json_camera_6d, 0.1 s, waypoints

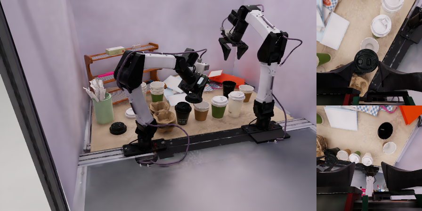R 413 -271 1226, -18 68 71, 92 -13 36, 85. L 184 -59 1123, 53 42 74, 64 37 -67, 75. Camera 675, -1 -87 -49
{"right": {"position": [0.413, -0.271, 1.226], "rotation": [-0.339, -0.720, 0.606, 0.924, -0.133, 0.358], "gripper": 0.085}, "left": {"position": [0.184, -0.059, 1.123], "rotation": [0.550, -0.832, 0.073, 0.644, 0.367, -0.671], "gripper": 0.075}}

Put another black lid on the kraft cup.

{"right": {"position": [0.413, -0.271, 1.226], "rotation": [-0.350, -0.719, 0.601, 0.918, -0.135, 0.373], "gripper": 0.085}, "left": {"position": [0.195, -0.058, 1.129], "rotation": [0.559, -0.826, 0.075, 0.641, 0.373, -0.670], "gripper": 0.072}}
